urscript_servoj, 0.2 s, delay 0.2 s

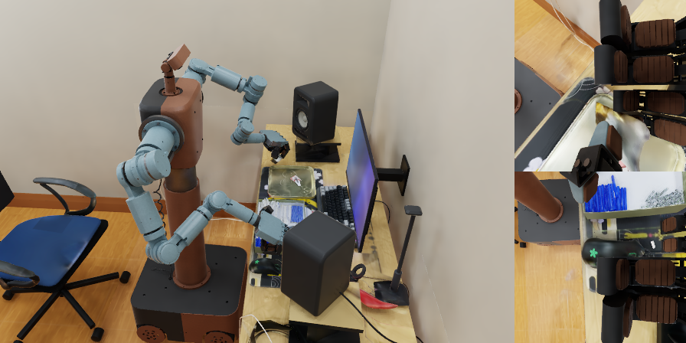R joints 115 -70 40 109 -15 -74 -123, 410 -321 103, -43 16 -89, -78 43 46, 101, tips -76 -57 119, -104 -170 115, -81 -184 110, -14 -82 62, 5 -92 53. L joints -157 -91 12 87 -11 -126 67, 400 300 75, -21 -15 -97, 43 87 -22, 5, tips -66 85 95, -68 104 102, -41 101 92, -12 82 60, 8 92 54. Camera 495 -1561 1272, -9 82 -56, 99 10 0
servoj([2.0112, -1.2270, 0.6991, 1.9042, -0.2674, -1.2976, -2.1530]) # right
rq_move(78) # right
set_thumb([-0.076, -0.057, 0.119]) # right
set_index([-0.104, -0.170, 0.115]) # right
set_middle([-0.081, -0.184, 0.110]) # right
set_ring([-0.014, -0.082, 0.062]) # right
set_little([0.005, -0.092, 0.053]) # right
servoj([-2.7322, -1.5826, 0.2126, 1.5123, -0.1850, -2.1948, 1.1756]) # left
rq_move(246) # left
set_thumb([-0.066, 0.085, 0.095]) # left
set_index([-0.068, 0.104, 0.102]) # left
set_middle([-0.041, 0.101, 0.092]) # left
set_ring([-0.012, 0.082, 0.060]) # left
set_little([0.008, 0.092, 0.054]) # left

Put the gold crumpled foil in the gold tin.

servoj([2.0929, -1.2375, 0.6925, 1.6689, -0.1637, -1.1136, -2.1732]) # right
rq_move(77) # right
servoj([-2.6302, -1.7589, 0.3578, 1.2459, -0.0105, -2.0364, 1.3098]) # left
rq_move(250) # left
set_thumb([-0.065, 0.084, 0.096]) # left
set_middle([-0.041, 0.101, 0.091]) # left
set_ring([-0.012, 0.082, 0.059]) # left
